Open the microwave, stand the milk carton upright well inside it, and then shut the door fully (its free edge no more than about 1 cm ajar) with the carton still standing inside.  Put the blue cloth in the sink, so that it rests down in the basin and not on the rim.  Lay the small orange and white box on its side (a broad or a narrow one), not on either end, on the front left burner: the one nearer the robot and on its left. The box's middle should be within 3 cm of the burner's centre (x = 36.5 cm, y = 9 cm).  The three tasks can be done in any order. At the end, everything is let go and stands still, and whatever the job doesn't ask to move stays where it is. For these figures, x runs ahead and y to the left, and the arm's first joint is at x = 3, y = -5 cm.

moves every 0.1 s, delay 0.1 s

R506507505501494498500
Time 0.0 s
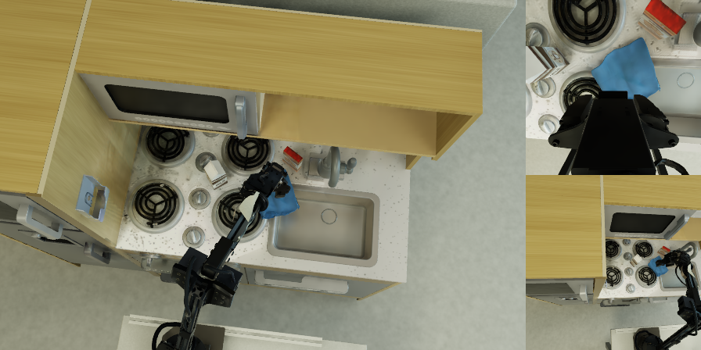C572 R497790336491599510401490506050

R513513510501487496500
R516518512501485495500
R518520513501486495500
R517519511500487495500
R515516510501489495500
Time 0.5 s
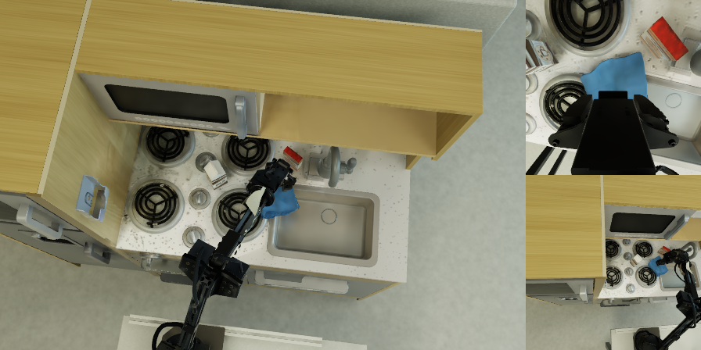C572 R502796341494599510402496481050

R512514508501491496500
R509509505500495497500
R508508504500496498500
R507507505501495498500
R507507505500495497500
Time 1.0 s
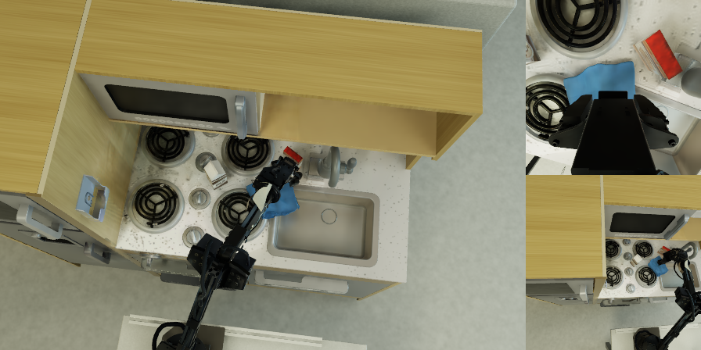C572 R506800343496599511404499471050

R507507505500495497500
R507507505501495498500
R507507506501495498500
R506505505501497498500
R504503502
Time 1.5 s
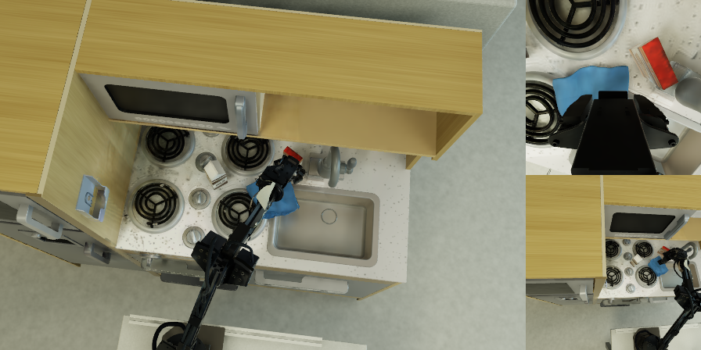C572 R508802345498599511407502464050

R503502502
R503501502
R503501502
R502501502
R502501501
hold
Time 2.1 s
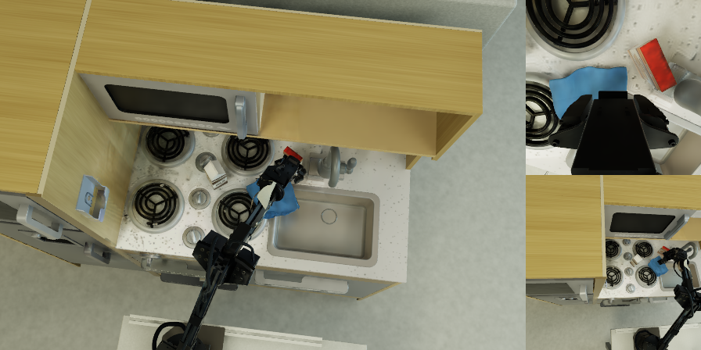C572 R509803345498599512407503464050

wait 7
R501515500
R503529500
R502524498
R499514497
R499509499
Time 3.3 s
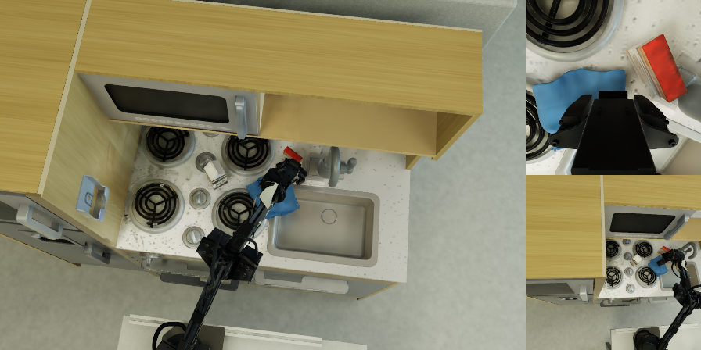C572 R510809346500599513407505463050

R499509498499500501460
R499507498499500501460
R498506497499500501464
R498506496498501501483
R497505498498500501492
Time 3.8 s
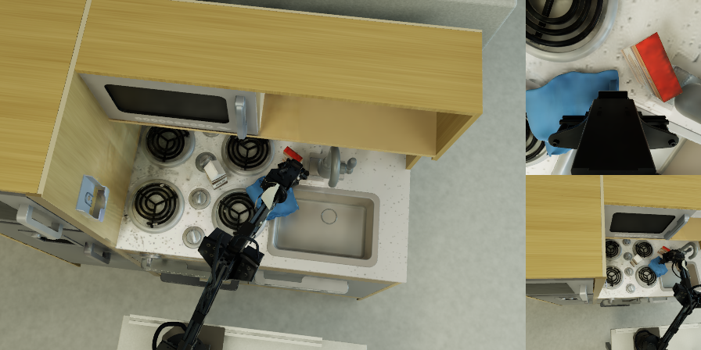C572 R511810346501599514407506463009

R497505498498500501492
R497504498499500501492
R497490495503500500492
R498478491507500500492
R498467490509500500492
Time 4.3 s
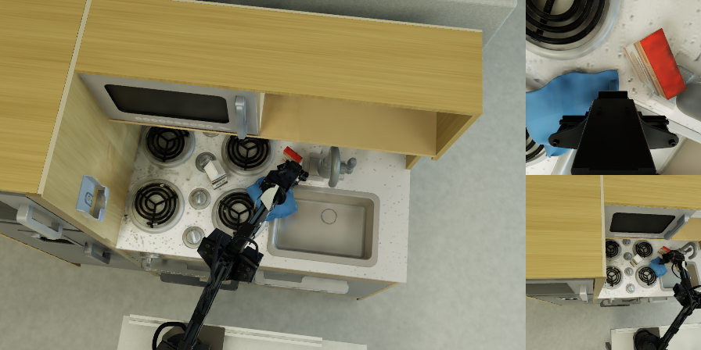C572 R509810343499599515408505462009

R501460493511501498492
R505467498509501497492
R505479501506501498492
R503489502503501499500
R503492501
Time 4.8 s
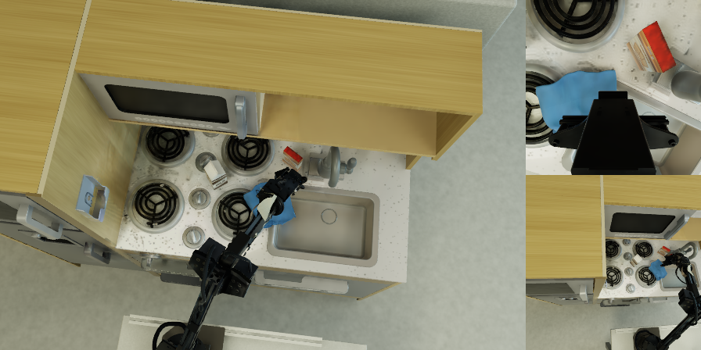C572 R509802341500597523407509463000

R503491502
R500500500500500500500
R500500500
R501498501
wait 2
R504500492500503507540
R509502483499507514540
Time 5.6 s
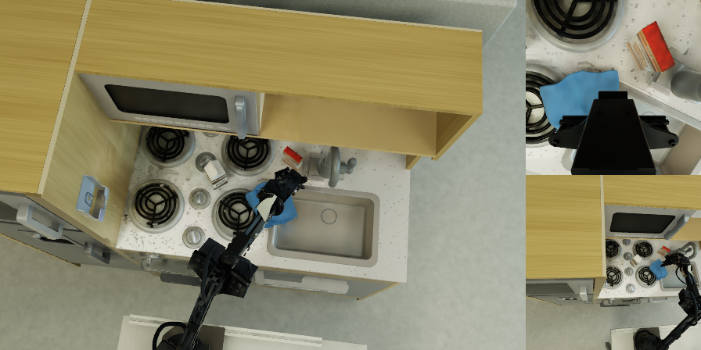C572 R509801341497597524407506464011

R514504477497509517539
R518504475497509517519
R518505475497509517506
R517506475497510517500
R516506478497509517500
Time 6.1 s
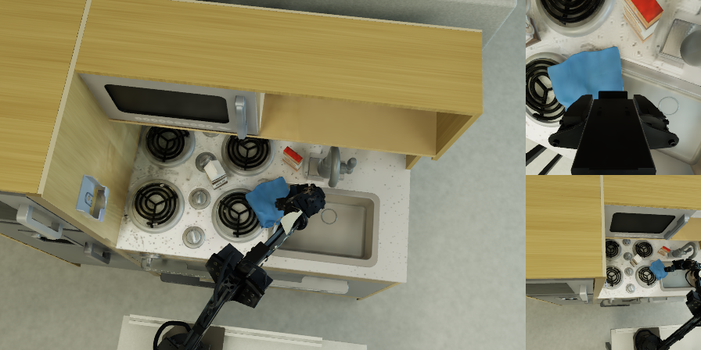C572 R514802330471593522405476478050

R515507480497509517500
R513509484498509518500
R510510487497509518500
R508511491497510518500
R505511494497510518500
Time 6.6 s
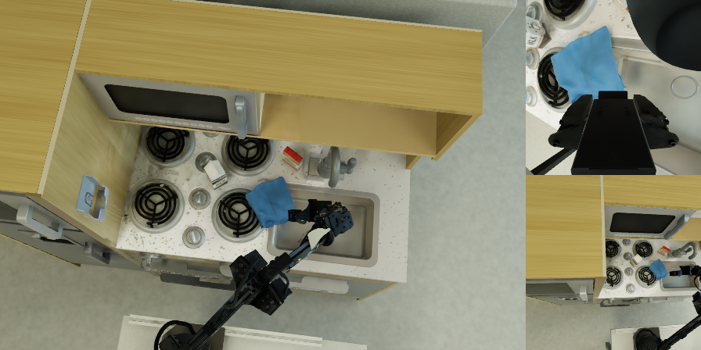C572 R518804325450583524414451489050

R503512497497509518500
R502513500497508518500
R501513501497508518500
R501513501496508519500
R500513501497507517500
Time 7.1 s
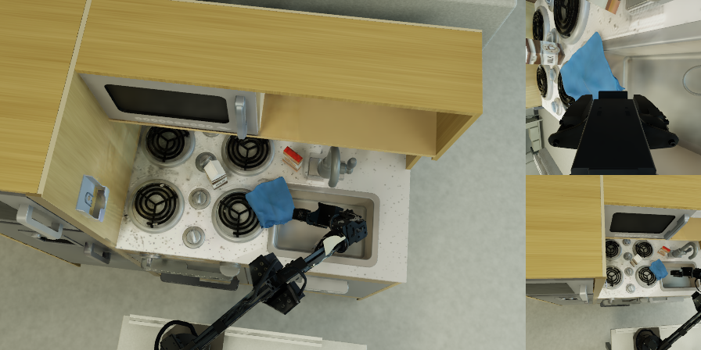C572 R519807326429563531435424505050

R500513500498507515500
R499510499497506513500
R500508500497505512500
R501508501498506514500
R500509500499505512500
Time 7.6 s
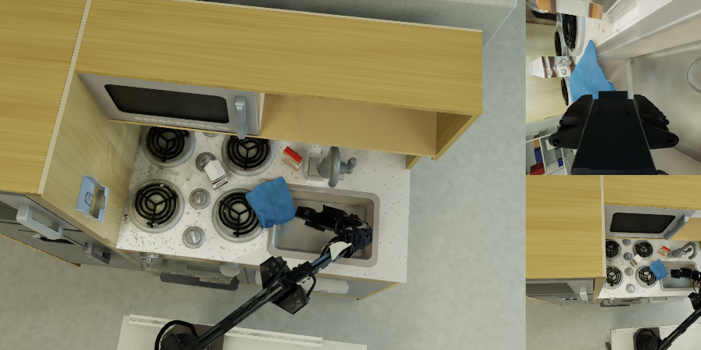C572 R520810327421549537452413512050

R499508498498502507500
R499503498499500503500
hold
hold
hold
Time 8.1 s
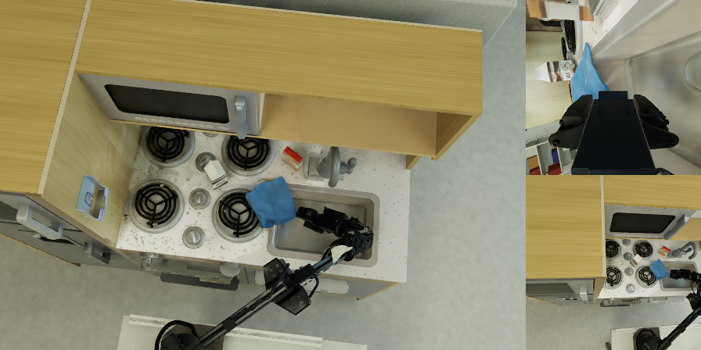C572 R520813326419543539459410515050

R491500504
R484501507
R482502508
R486497510
R487497510
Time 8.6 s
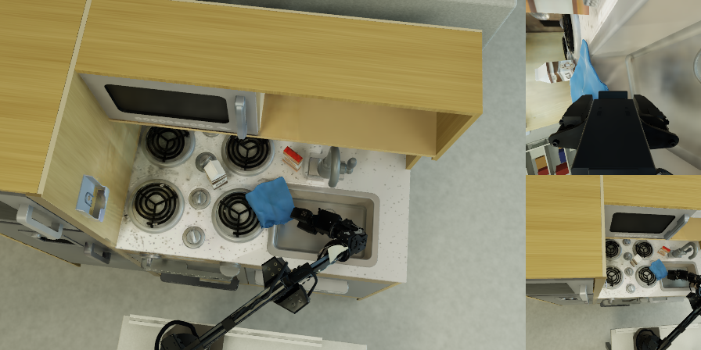C572 R515814327418541539463409517050

R489497508
R491497507
R494497506
R494497506
R492498506
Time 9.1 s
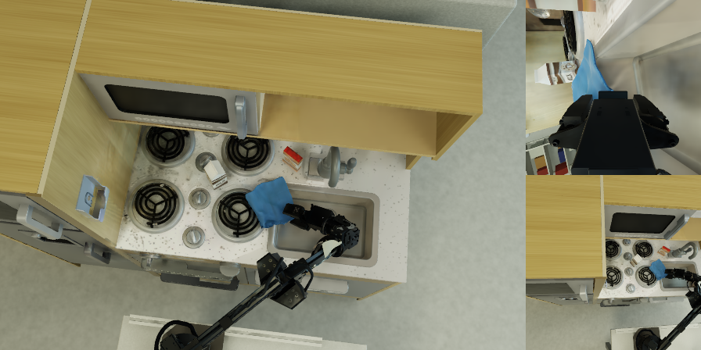C572 R512814329418541539463409517050

R492498507
R495498505501499499460
R497498504501499500460
R499498503501500499465
R499500502500499499483
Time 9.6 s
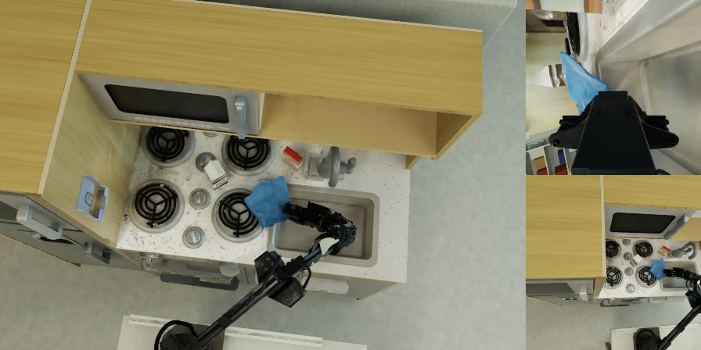C572 R510812331418540540463408516012

R498500502500499499489
R498501501500499499489
R498501501500499500489
hold
hold
R498501501
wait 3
R503488497
R507476495
R514472493499501498490
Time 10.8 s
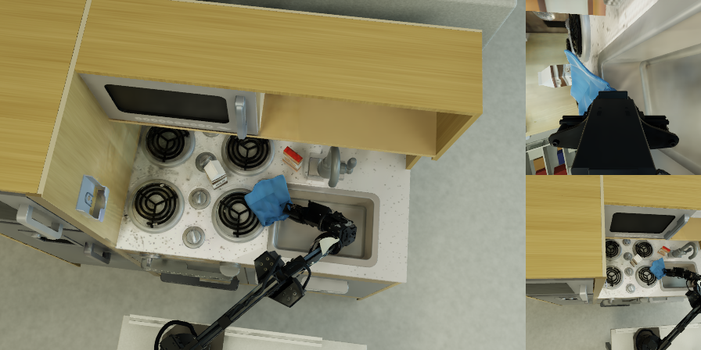C572 R510811331418540540462409515012

R519470491499503497490
R526478487498505495490
R532485482497507494490
R537493479496509492490
R540496478496510490490
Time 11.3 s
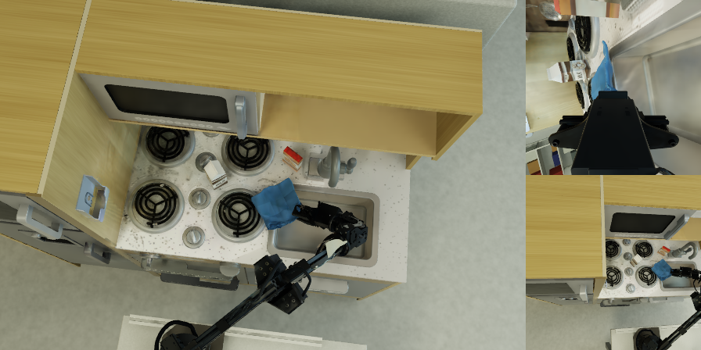C572 R518804326422549538456413521011

R538502481497509491490
R535507484497509492490
R526516487498507495490
R518524490498506498490
R512520492499504500490
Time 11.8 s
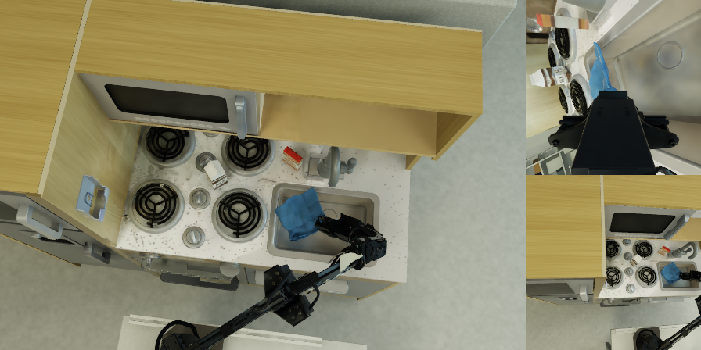C572 R529807321431559542448419528011

R508517494499503500490
R508515495
R507513496
R507512496
R507510495
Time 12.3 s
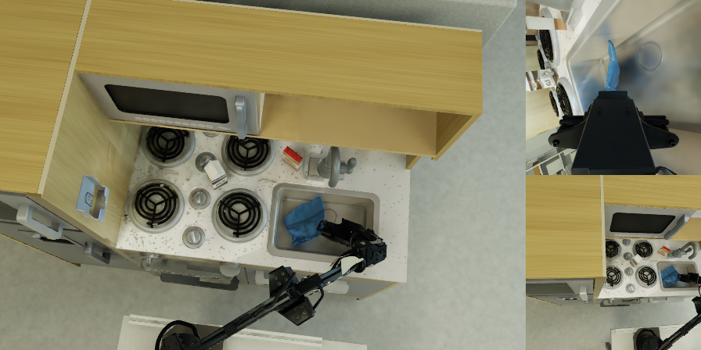C572 R531815320431560542448420529011

R507509496
R507508496
R507508496
R507507496
R506505495
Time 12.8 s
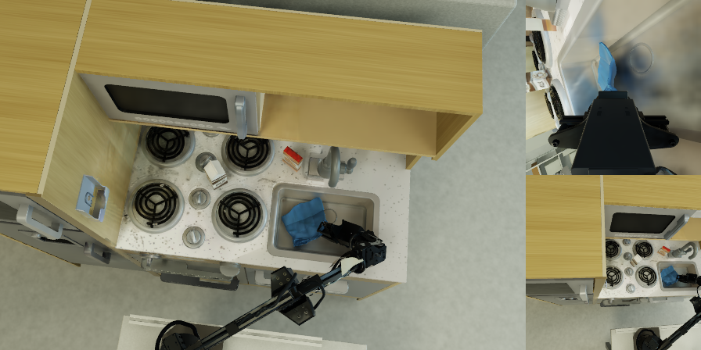C572 R532818320432560542448420529011

R505502496
R505500496
R506500496
R505500497
R505500496
R505500497
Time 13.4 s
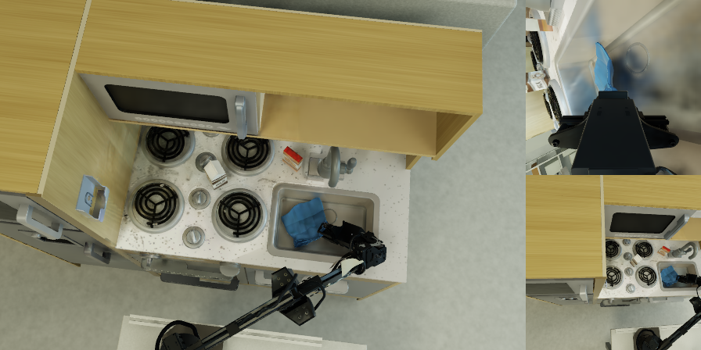C572 R532819319432560542448420530010

R503500498
hold
hold
hold
hold
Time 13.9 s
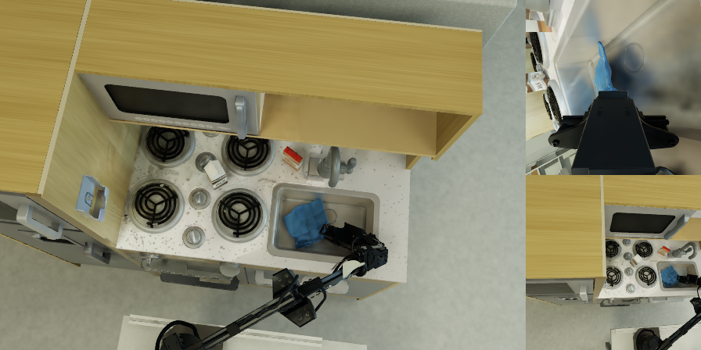C572 R533819319433560543448420530010

R500500500500500501521
R500500500501500500521
R500500499500500500515
hold
hold
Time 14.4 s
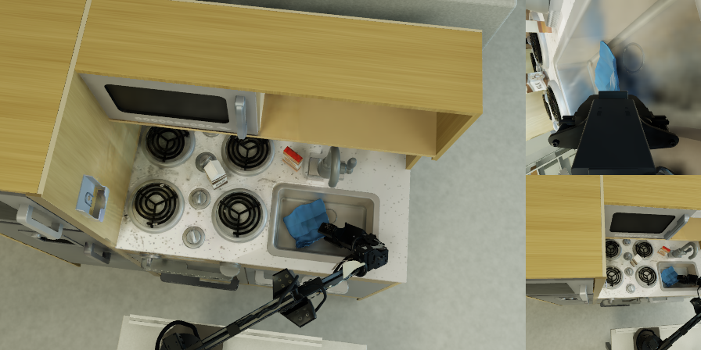C572 R533819319433560543448420530030

hold
hold
R507491498
R515483495
R515477495500501501500
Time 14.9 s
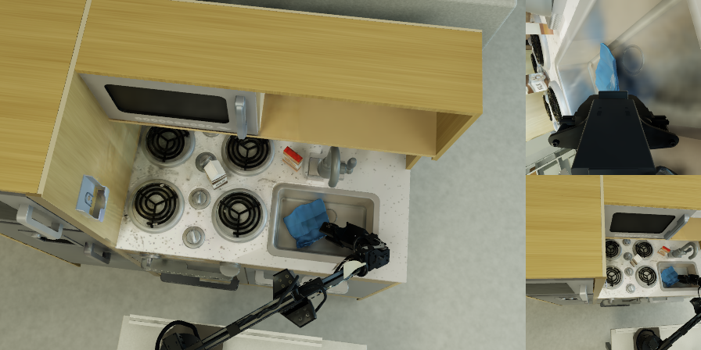C572 R536815319433560544447420530030

R512477495499502501500
R497468501497506502500
R485456509496508501500
R491462509498505499500
R498476508502501497500
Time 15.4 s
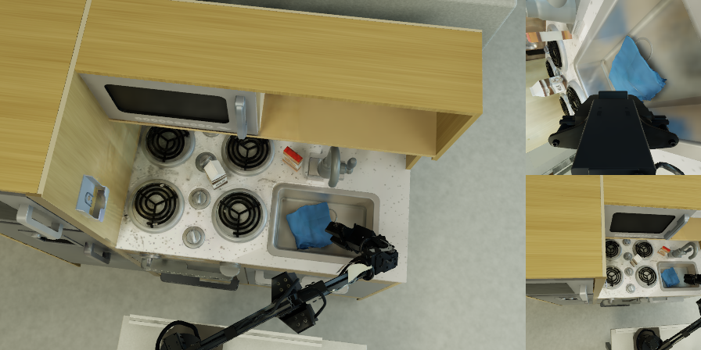C572 R536802318436561547453421539030

R498492505
R498499503
R498499503
R498498504
R499499503
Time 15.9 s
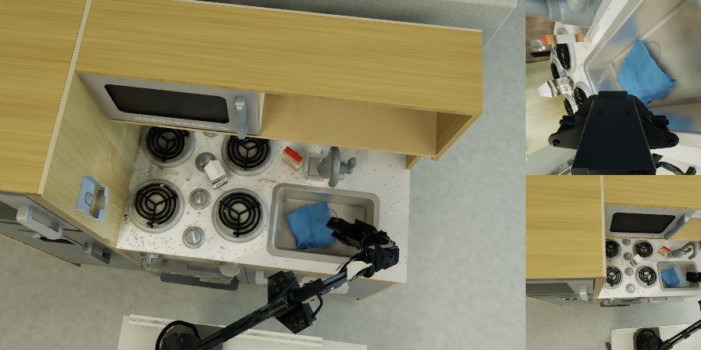C572 R536801318436561547453421539030

R499499502
hold
hold
hold
R487498507498503501520
R474496513496507501520
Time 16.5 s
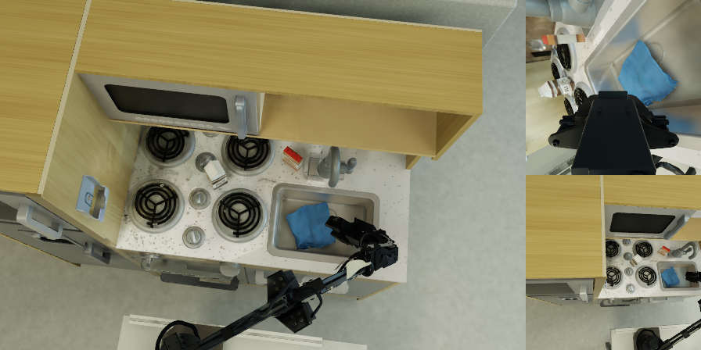C572 R535802319437561548454421541039

R466491517496507501511
R476489514
R476491514498503500500
R471493516496508501500
R470493514496507502500
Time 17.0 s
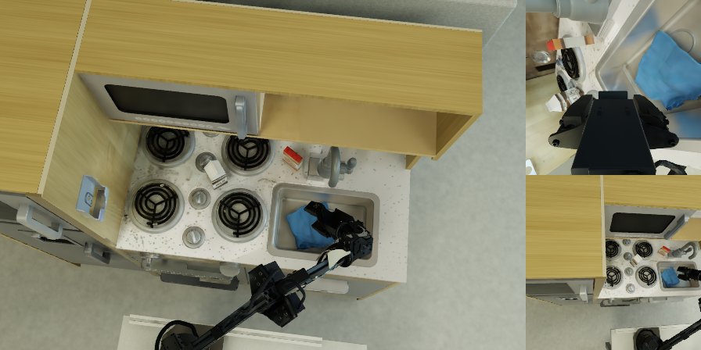C572 R523800325442563552461423551050

R468490519496507501500
R467491521495510502500
R476492515497505501500
R478492515496506501500
R478493517494512502500
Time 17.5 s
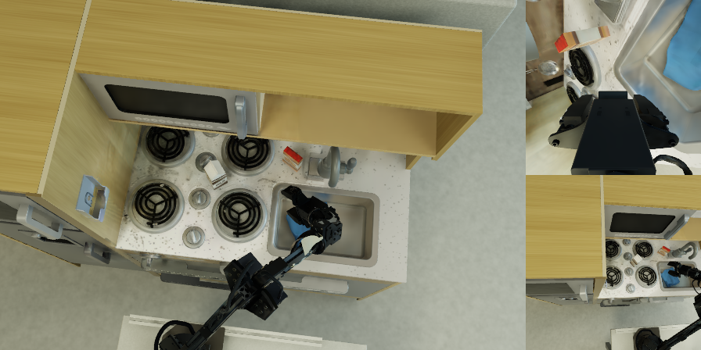C572 R510797334449566555473427562050

R478493517493513502500
R479493518493512502500
R485493517494513502500
R490494515493514503500
R497495514493514503500
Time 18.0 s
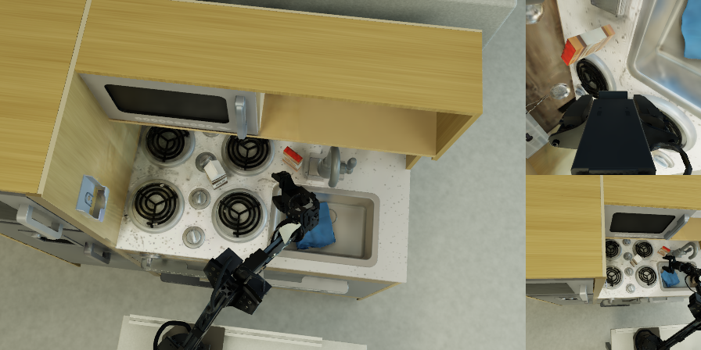C572 R504794342462571559497435576050

R502495513493514502500
R507496512493515501500
R510495512493515501500
R510496511492515501500
R510497511492515501500
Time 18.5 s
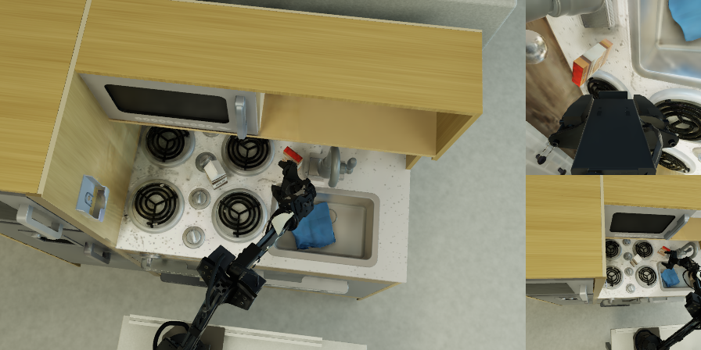C572 R507792348477579557529450581050

R510498511493514502500
R510500511492515502500
R510504509492514502500
R506504508493510502500
R504504506494508502500
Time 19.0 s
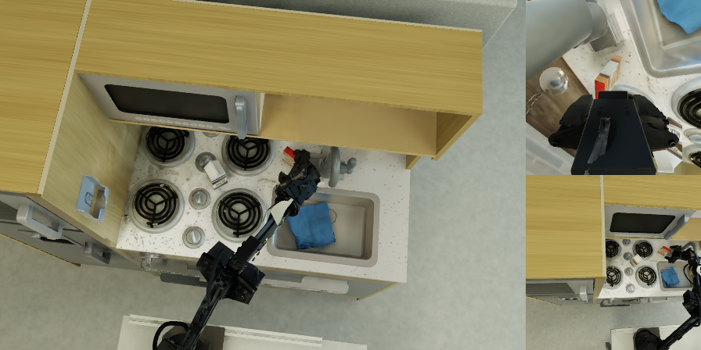C572 R514789353491584553553460574050

R501505502496503502500
R500505501495503502500
R503505502494506502500
R504505503494507502500
R503505503494507502500
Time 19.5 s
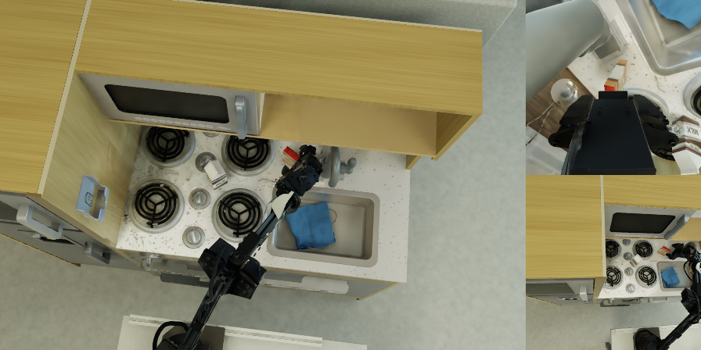C572 R516788355494587549562465570050

R501506501495503502500
R499506500497500501500
R499506498
R499505498
R499506498
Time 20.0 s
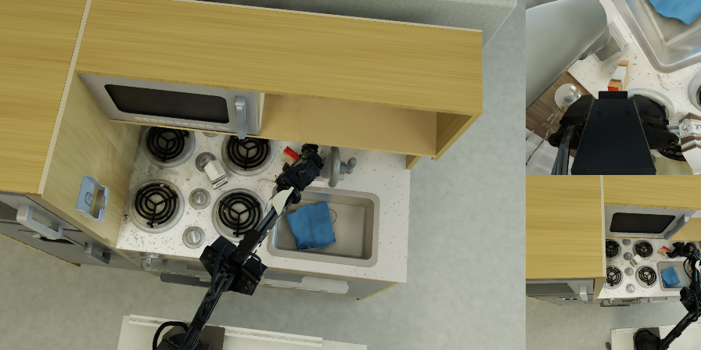C572 R516789356495588547566468568050

R499505499
R500504499
R499503499
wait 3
R499514505
R497528510
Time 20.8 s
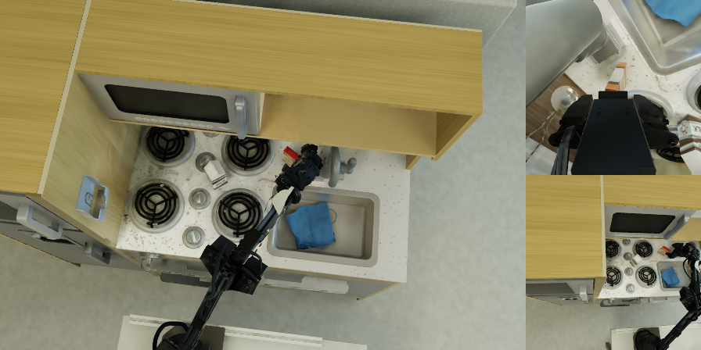C572 R516790356495589545566469568050

R494532511
R496523509
R498513508
R500505505502500500460
R500501503501500500460
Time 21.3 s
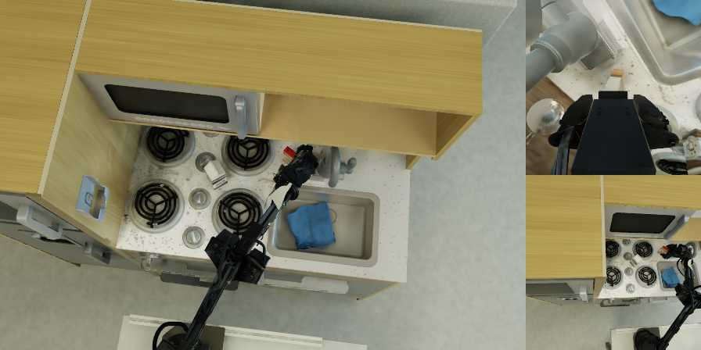C572 R514801359493590543565471570035

R501500501501500499465
R501499501501501499484
R501499501501501499485
R501499502502500500485
R497486496
